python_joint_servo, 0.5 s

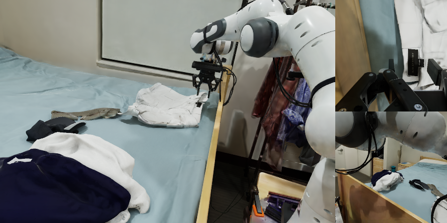R joints -47 53 -8 -61 8 113 32, 474 -609 136, -1 1 -100, 100 7 -1, 53. Camera 195 526 522, 35 -85 -40, -90 -42 11
arm.servo_j([-0.826, 0.929, -0.142, -1.060, 0.131, 1.968, 0.556])
arm.gripper.move(0.053)

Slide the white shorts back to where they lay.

arm.servo_j([-0.835, 1.027, -0.122, -1.118, 0.137, 2.139, 0.508])
arm.gripper.move(0.048)
